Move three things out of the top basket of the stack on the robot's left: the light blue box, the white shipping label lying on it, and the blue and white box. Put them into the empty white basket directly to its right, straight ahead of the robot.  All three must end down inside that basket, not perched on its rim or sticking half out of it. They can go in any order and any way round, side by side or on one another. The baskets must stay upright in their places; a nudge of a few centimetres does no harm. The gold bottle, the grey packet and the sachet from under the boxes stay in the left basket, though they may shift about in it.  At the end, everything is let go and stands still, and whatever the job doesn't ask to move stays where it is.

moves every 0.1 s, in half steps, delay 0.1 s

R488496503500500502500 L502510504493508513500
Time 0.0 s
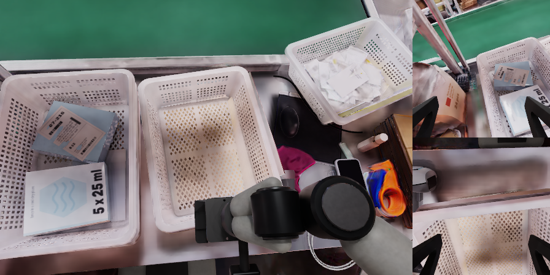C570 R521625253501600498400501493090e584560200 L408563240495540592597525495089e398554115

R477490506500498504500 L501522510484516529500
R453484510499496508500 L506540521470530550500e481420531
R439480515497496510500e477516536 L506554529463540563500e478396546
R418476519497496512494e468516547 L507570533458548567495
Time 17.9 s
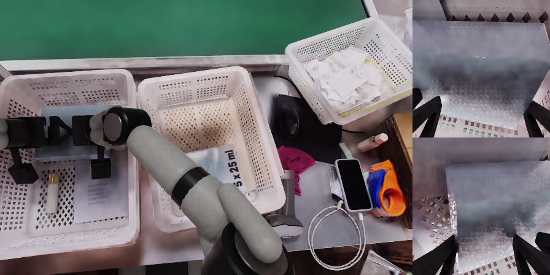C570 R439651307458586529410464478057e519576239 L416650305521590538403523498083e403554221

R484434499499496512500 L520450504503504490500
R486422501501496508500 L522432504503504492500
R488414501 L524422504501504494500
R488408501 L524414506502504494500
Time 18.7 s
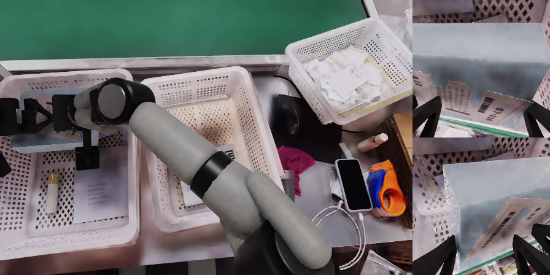C570 R439629308454584529412460476057e526568240 L415629305522590539403524499083e400543216

R488492495 L526496502501504494500
R488490495 L526494504501504494500
R488488495 L526494504501504494500
R488490495 L524494504501502494500
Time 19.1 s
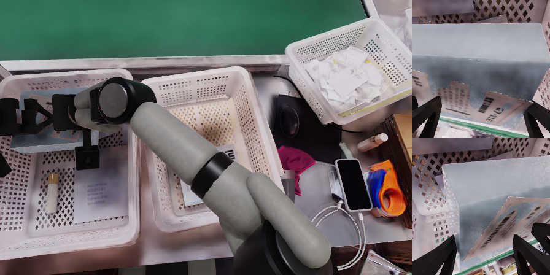C570 R439630308454584529411460477057e526569240 L415630305522590538403524499083e400543216

R488490495 L522494504
R488490495 L520496504
R488490495 L520496504
R488490495 L518496502
R486492495 L518496502
R486492495 L518496502
R486492495 L518498502
R486492495 L518498502
R486492495 L518496502
R486492495 L516496501
R486492495 L516498501
R486492495 L516498501
R486492495 L518496502
R488480495 L518484502
R489468493 L518472500
R499442492500498502500 L528450496
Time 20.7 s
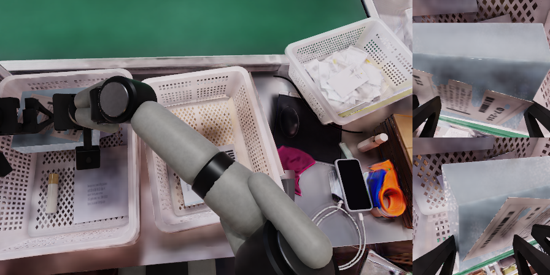C570 R440628308455584529411460477058e528568240 L416628304523590538403525499084e399541215

R509424491 L539432495502502496500
R546428482502496502500 L576436484
R577442472500494502500 L607446471501500494500
R605474465500494500500 L634472463501500494500
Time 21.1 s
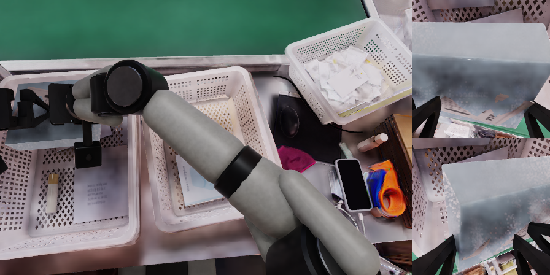C570 R449615305454584528412460475058e538563238 L425617302523589539403526497084e399535212

R611492463 L640486462
R608502455498494504500 L638494459500500496500
R608502455496494504500e589490449 L638494459
R610504455496492504500e583490445 L640494460500500496500
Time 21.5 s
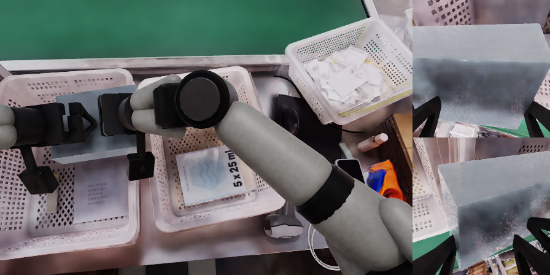C570 R473615299456585528411463473058e557557230 L450617294523589539404527495084e401531211

R610506455498492504500 L638492461e539482519
R610502457498494504500 L640492460500500496500e546484524
R610500457498496504500 L642488460
R610502457498494504500 L640490460502500498500
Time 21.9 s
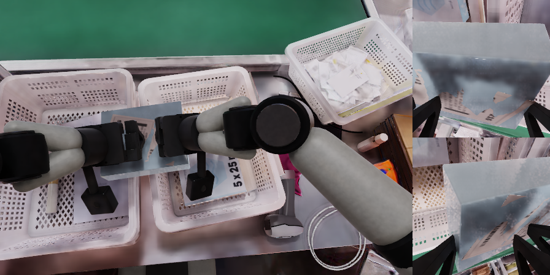C570 R497615292455585527412463470058e571553218 L474617287522589540404528491084e407529215

R608506455498494504500 L638494457
R600528456498494504500 L632516461502500496500
R594548458498494504500 L625536464
R567582461496496506500 L597572470e567548544
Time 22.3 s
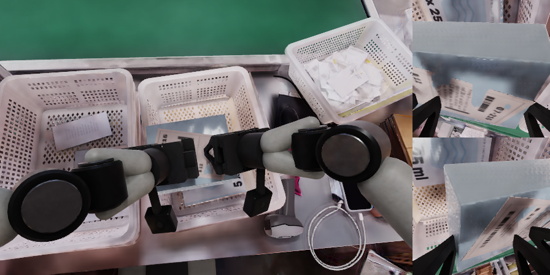C570 R520620285455586526413464467058e578550208 L497621280522588541405528489084e417533222

R541600471496498506500 L570594478500502498500e563558539
R510602481495498508500e506564502 L541594491
R499598484496498506500e501570506 L528586496
R487582487497498508500 L516570503
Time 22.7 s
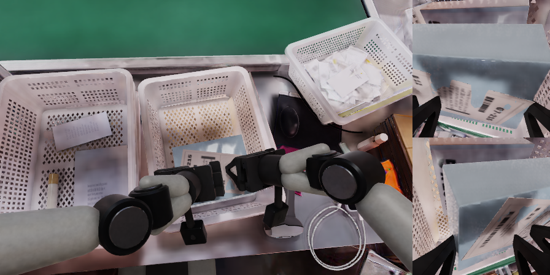C570 R528639282456586525413464467058e580557205 L505640277521589540405528489084e426544229

R483568491497498508500 L512560505
R483548493497498508500 L512542505
R480536496498498506500 L511530507
R482522497499498506500 L511516507
